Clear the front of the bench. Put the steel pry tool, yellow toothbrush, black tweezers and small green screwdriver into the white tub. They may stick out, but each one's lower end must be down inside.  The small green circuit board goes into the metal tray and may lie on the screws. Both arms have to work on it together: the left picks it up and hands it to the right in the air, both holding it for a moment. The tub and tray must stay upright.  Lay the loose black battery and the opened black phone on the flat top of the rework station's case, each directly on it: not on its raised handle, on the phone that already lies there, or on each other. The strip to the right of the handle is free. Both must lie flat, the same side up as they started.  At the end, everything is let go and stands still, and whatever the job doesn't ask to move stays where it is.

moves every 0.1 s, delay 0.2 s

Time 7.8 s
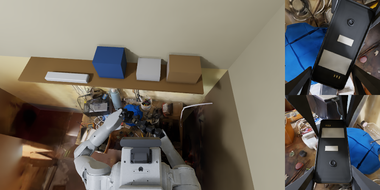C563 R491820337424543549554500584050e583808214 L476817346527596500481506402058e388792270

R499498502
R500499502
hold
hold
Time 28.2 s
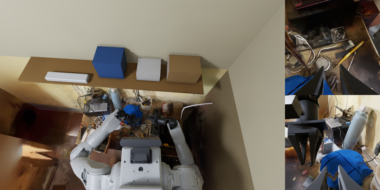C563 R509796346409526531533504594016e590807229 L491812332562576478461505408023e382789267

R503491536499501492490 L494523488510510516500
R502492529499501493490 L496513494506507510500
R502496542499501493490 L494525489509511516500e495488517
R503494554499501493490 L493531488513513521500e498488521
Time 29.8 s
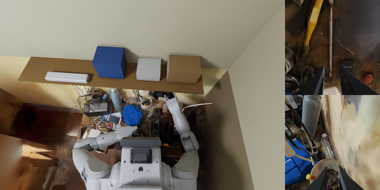C563 R515794403423553535540499591016e588795284 L484856320500600501427500431023e385786278

R498499499
hold
hold
hold
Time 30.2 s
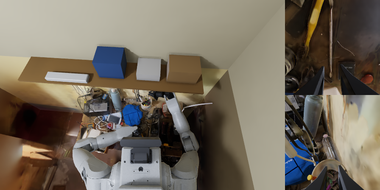C563 R514794402422553534540499592016e588795284 L484856319500600500427501431023e386787278

R499510499 L501515500
R497521499 L502530499500501500500
R497538499 L500531498
R497548499 L500525495
R497549499 L500513498
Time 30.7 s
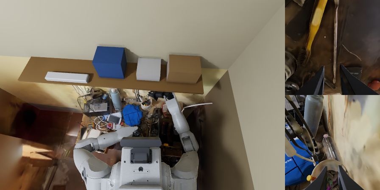C563 R513800402421552534539499592016e587796283 L485864320501600501427501432023e387788277

R498548500 L501507501
R498542501 L500505501
R499537501 L499506501
R500533501 L499506500
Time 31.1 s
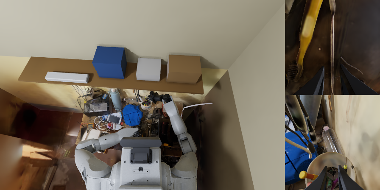C563 R511818402421551533538499592016e583799280 L485868319501600500427501432023e388790276

R502532502 L499507500
R501525501 L499506499
R500518501 L499505499
R501516500499502498520 L499505499500500500477
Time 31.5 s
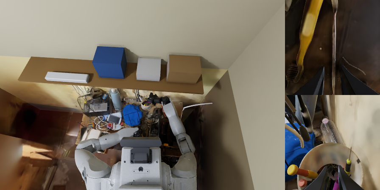C563 R511827402420551533538499592016e581800279 L485869320501600500427501432023e389790276

R502516499498502498520 L499506499500500500477
R503516498498502497518 L499506499500500500489
R503516495497501497500 L498506498
R504516495497501498500 L499505498
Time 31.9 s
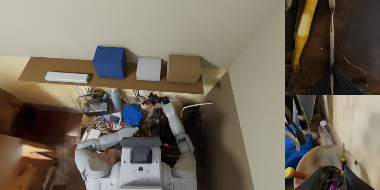C563 R510827404421550535539498592035e580800279 L486868320501600501427501432005e389790276

R503515495497500498500 L499505499
R503514496498500498500 L498506498
R508503494 L499495499
R512492493 L499485500
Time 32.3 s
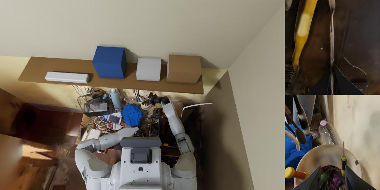C563 R510827404421550535539498592035e581800279 L486868320501600501426501432005e389790276

R519469487 L500462503499499499496
R526446486500501501500 L502443507498498497496
R524440472501501507496 L504435517495492489496
R518450458501500510500 L507437521491487482496
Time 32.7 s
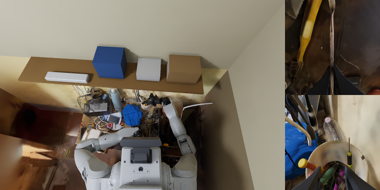C563 R514820398421552533539502592035e585801274 L487857318503600497426501432005e387788277

R505473445499499512500 L506448517488485479496
R499494456498499508500 L500477506492491488496
R497494459499500509500 L502482502491491488496
R499488470500500508500 L502489498493494492496
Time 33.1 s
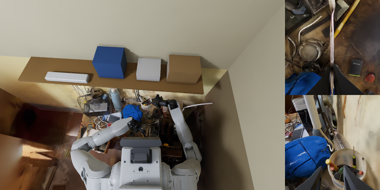C563 R519805382415541533539506592031e592803261 L491834327530595489441509420005e383785277

R500485466502499510500 L505477508491490486496
R500493471502499508500 L502486508495494491496
R498494462502499509500 L503478510491491486496
R498494469502500507500 L501490504494494492496
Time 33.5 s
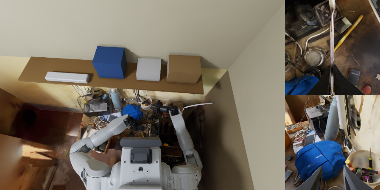C563 R518801369410530533537510592031e591806248 L494826328547586481451508413005e382786274

R498495462504499509500 L505479508491490486496
R499498468504499508500 L504488504494494491496
R500498462505499509500 L505479507491490486496
R498498468504498507500 L504489504494494491496
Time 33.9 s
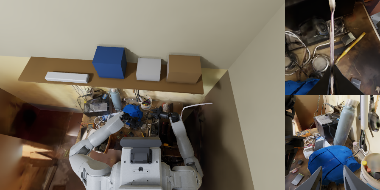C563 R517801356407519533535509593031e590807234 L495819331563575478462505408005e382787270

R498500461506498508500 L504486504493494490496
R500500470506499506500 L502496502497497496496
R500500462507498508500 L504489503495495493496
R499502468505498507500 L502493503497497496496
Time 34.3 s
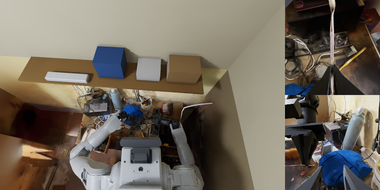C563 R516801343405508531532505595031e589807220 L497814333573564478470502405005e382789267

R500502470504499506500 L501497501498499498496
R500500471506499506500 L500502499
R501496482505499504500
R500499493
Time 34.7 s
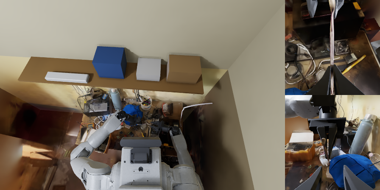C563 R515803330404497528528500596031e587805208 L498812334576561478472501404005e383790266

R501497501
R501495503
R501495503
R501495503
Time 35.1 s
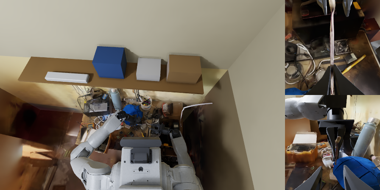C563 R515804327404497528528501596031e587804205 L498812333576561478472501404005e383790266

R501495503
R501496502
hold
hold
hold
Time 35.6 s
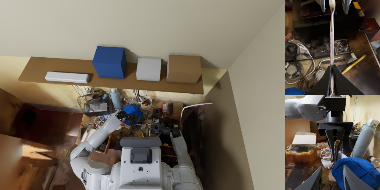C563 R515803327404496528528500596031e587805206 L498812334576561478472501404005e383790266

hold
R491499505
R481497511500501501500
R476495512
R476497509
R482499506
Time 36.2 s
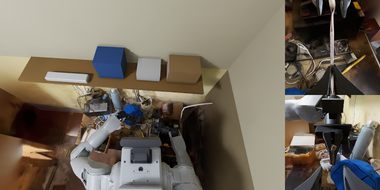C563 R510801331404495528529500596031e584806208 L498812334576561478472501404005e383790266

R487500505
R493500502500500500470
R497501501499500500470
R499502500499500500484
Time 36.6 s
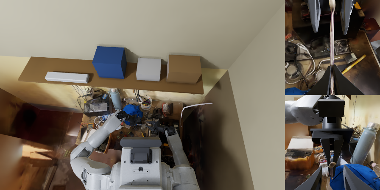C563 R505801332404494528529500596017e581808211 L498812334576561478472501404005e383790266

R499502501
R499502501
R499502501
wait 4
L498499501501500500520
L497498501500499500520
R503493510498501493497 L489491503500499500516
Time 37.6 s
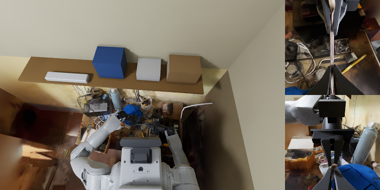C563 R505801332404495529529500596004e581808212 L497813334576561479473501404008e383790266

R506484518496502487497 L482486505
R510471531497503482497 L481496501507508507509
R509477525499502487497 L489504498507508507508
R510478528498502486497 L494507494510513510505
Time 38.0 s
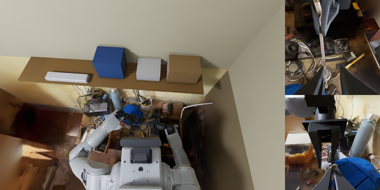C563 R506798338406511531532504595004e584808217 L493810334574564478469502405027e381788267

R507486520496501488497 L497503496507509506500
R506487528498501489497 L501513493511514511500
R505487527500501492497 L501508498508509507500
R505489540498501490497 L505516491511514511500
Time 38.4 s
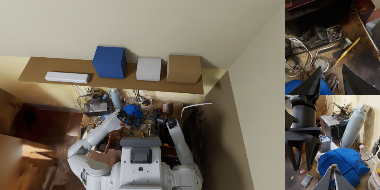C563 R509792349410528533535502594004e590807232 L492814331561575475454509412031e380784272

R505492552497501489497 L508520488514519514500
R506494566497502489497e504487573 L512527483518524518500
R506492575499502490497e500484578 L516524484517524516500
R505496579498501490497e497480579 L514526486518524516500
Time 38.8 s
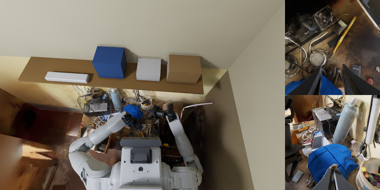C563 R511791363414539534537502593004e592806248 L493825325537590477431511429031e382784278

R504498583498501490497e493477581 L514532486517523516500e519499525
R504498588498501491497e489473582 L514536485517523516500e521500525
R504497581499501492497e488473573 L511541492513517512500
R502496572499501493497e487474565 L509544500509511507500
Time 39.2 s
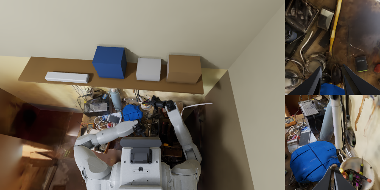C563 R513792383419548534539501592004e591801268 L497839316508599493409504459031e390785286

R501494550499501496497e491481545 L504540501503504503500
R500493529e495488527 L501534497
R500494510 L501518497
R499499498 L501506500e499498502
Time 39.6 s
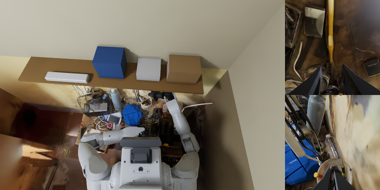C563 R514791402423553535541499591004e589795283 L499854316500600501405501468031e395787288

R500503497 L502500500e499497504
R499503497 L502498503
R499502497 L501499502
R500502498
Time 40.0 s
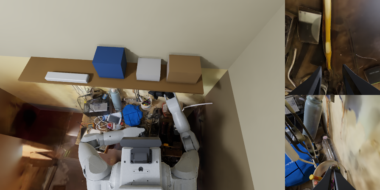C563 R514790402423553535541499591004e588794285 L499856316500600500405500468031e395787288

hold
hold
hold
R500514501 L502510502
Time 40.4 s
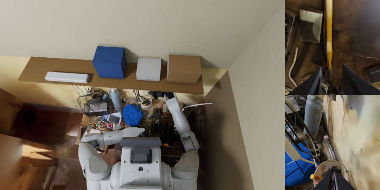C563 R514791402422553534540499592004e588795284 L499856316501600500405501468031e396787288

R499528502501499500497 L504519503501501500500
R498549502 L504524503
R496559501 L503525499
R496561500 L502520497
R495558500 L501514498
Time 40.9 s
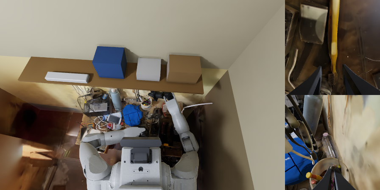C563 R513806403421552534539498592004e586797282 L501863318502600501405502468031e397788288

R496548501 L500509499
R498540502 L501507498
R499530502 L500508498
R500523502 L500508497
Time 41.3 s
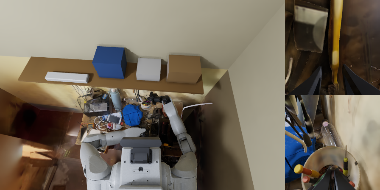C563 R511825402421552533538499592004e582799280 L501867318501600501405502468031e399790287

R500511502500501500520 L500506498499501500469
R500509501499501499520 L501503498499501500469
R500509500499501499516 L499503498499500501483
R499505499 L497503498500500501488
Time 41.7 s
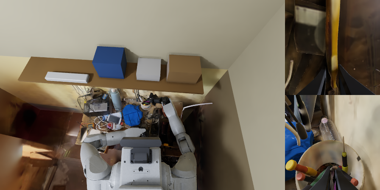C563 R512830403421551534539499592021e581800279 L502868318503600502405503468013e399790287

R499505499 L497503498500500501488
R499505499 L498503497499501501488
R499504499 L498503497
R504493497 L497492500498498499490
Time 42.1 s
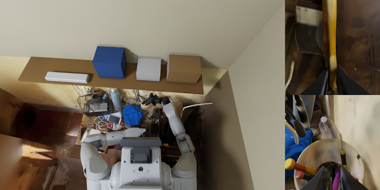C563 R512830403421551534539499592023e581800279 L502868318503600501405503468013e399790287

R509482495 L495481503497496498490
R518459489 L493456509495492495490
R526440487501500501500 L492436518494489491490
R526438473501500507516 L491430526491483486490
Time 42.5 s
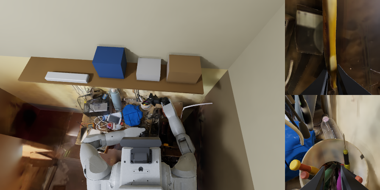C563 R512826400422553532539500592023e584800276 L500863316505600495407503464013e396788286

R518449457501500511516 L488436527488478484490
R506472444499499512509 L487453521485476483490
R500492454498498509500 L491479508490486490490
R498491457499498510500 L492485504489486490490
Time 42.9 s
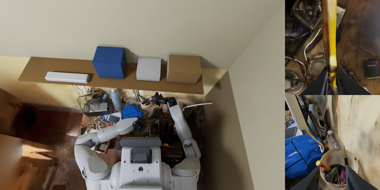C563 R520804387416542535540503592038e591801266 L498835328530594483423514438013e387783285

R501487470500499508500 L499488502493491492490
R501482465503499509500 L495481512491485488490
R500491469502499507500 L495489510495490493490
R498492460502498509500 L494485511490485489490
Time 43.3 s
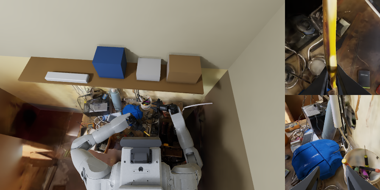C563 R519803374412533533538509592038e592805251 L496831328545586476435513425013e383783280

R499493468502499508500 L496492506494490493490
R499493462504499509500 L496485509490484489490e495506480
R499495467505498508500 L495491507494489494490e497505486
R499496460506498509500 L496485509490485488490
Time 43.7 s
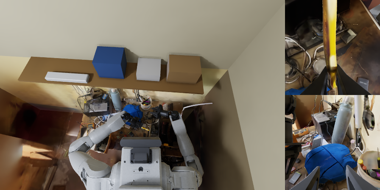C563 R517802360408523532535510593038e591807237 L495826332559577475451510414013e380784275

R500497467504498507500 L498493504493490492490
R499498460506498508500 L496491506493490492490
R500498468506498507500 L497497504497495497490
R500499461507497508500 L498490507496492494490
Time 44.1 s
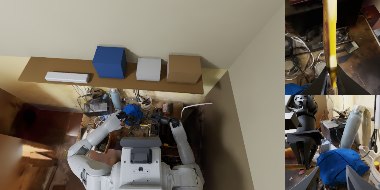C563 R516802346406511531532506595038e590807223 L493822334571566477466504406013e379785269

R500500468506498506500 L498493506498494497490
R501499469506498506500 L498495503499497499490
R500498469506498507500
R501496481505499505500 L501497502
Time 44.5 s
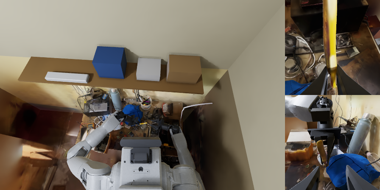C563 R515804332404501529529502596038e588805211 L493820335576561479473501404013e378786267

R501497493 L501497502
R502495500 L501497502
R502492503 L500497502
R502492503 L500498502
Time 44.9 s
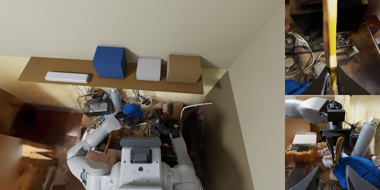C563 R515805327404496528528501596038e587804205 L493820335576561479473501404013e378786267

R502494502
R501496501
R501499500
hold
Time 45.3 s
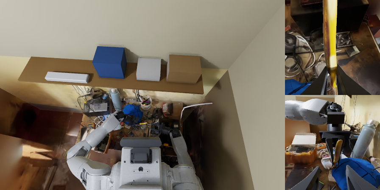C563 R515803328404495528528499596038e587805206 L493820336576561479473501404013e378786267

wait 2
R491498507498498500500
R483496514496497501500
R478495517497498501500
R477496513
R481499507
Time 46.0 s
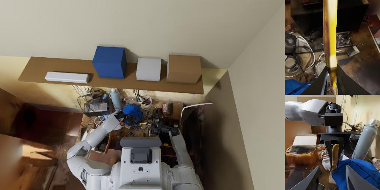C563 R511801332403495525525502597038e586806210 L493820336576561479473501404013e378786267

R485501504
R493502502499500500462
R497502501499500500462
R499502501499500500477
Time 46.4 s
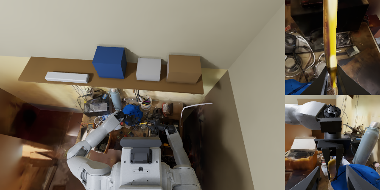C563 R505801333403494525525502597024e583808214 L493820336576561479473501404013e378786267

R499502501499500500490
R499502501499500500490
R500502501499500500490
hold
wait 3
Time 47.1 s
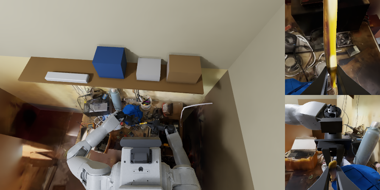C563 R505801333403494524524503597011e583808215 L493820336576562480473501404013e378786267

L499499500500500499520
L498498500500500499520
R503490508499502494490 L490493502500500500517
R505476515498502488490 L482487505
R508457526498503482490 L462493499502501509500
R512453533498504479490 L447502492505502516500
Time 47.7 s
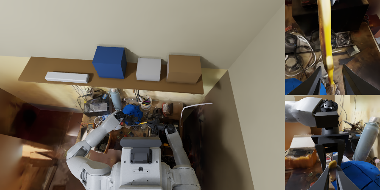C563 R505800336404504527527506596011e585808219 L490818336576561480473502404031e375783266

R510462525500503485490 L460503493504501513500
R507474526501502489490 L461513488504501516500
R505488523499501492490 L479511489503501511500
R505483537498502488490 L467515483504502515500
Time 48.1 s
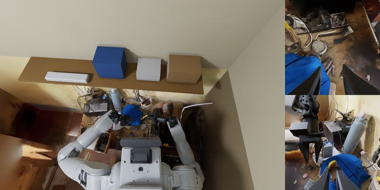C563 R509786347409526531533503594011e592807234 L475819335564575483471503404031e366774264

R507481553498502487490 L454521482506501521500
R508482568499503487490e509482580 L443528476508502527500
R507488578498502488490e504479584 L444529474507502526500
R506493586498502488490e499475586 L447529475507503525500
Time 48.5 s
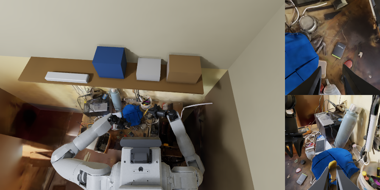C563 R511783361413537533536503593011e594804250 L459827328540591490467504406031e359766261

R506495593498502489490e495470589 L453532477506502523500
R506495600499503489491e491466591 L458534479505502520500e494494485
R505495593499502490490e490466582 L472539485503501513500
R505495585499502491490e489467574 L484546487501500508500
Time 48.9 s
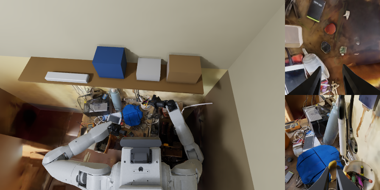C563 R512784380418546533538502592011e594799269 L440839320508600500462503408031e353760256

R503493563499501494491e491474555 L494541492499499503500
R502492542500501496491e494481537 L501531497
R501491522e497489519 L502516500
R499493505 L501506501
